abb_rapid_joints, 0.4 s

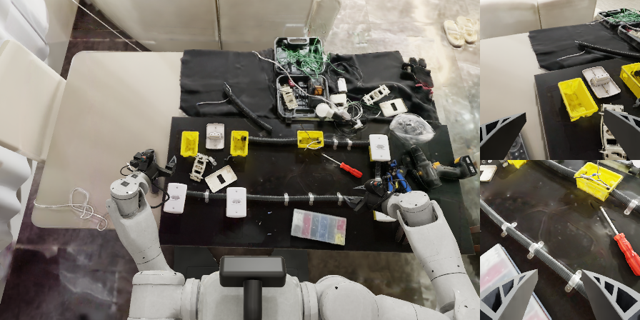R joints 7 15 -28 -105 52 25 42, 336 -379 153, 40 45 -80, 65 -76 -10, 46. L joints 92 -82 -117 -117 27 53 -63, 462 311 183, 77 -22 -60, -26 -96 1, 90. Camera 57 28 1248, 35 0 -94, 2 -100 1
T_ROB_R: MoveAbsJ [6.6,15.3,-28.3,-105.3,51.7,24.8,42.4], vmax, fine, tool0;
T_ROB_R: g_MoveTo 45.6;
T_ROB_L: MoveAbsJ [92.3,-81.9,-116.9,-117.3,27.3,53.0,-63.2], vmax, fine, tool0;
T_ROB_L: g_MoveTo 89.8;

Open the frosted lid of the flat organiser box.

T_ROB_R: MoveAbsJ [4.6,2.7,-27.0,-98.6,44.7,29.5,55.1], vmax, fine, tool0;
T_ROB_R: g_MoveTo 45.3;
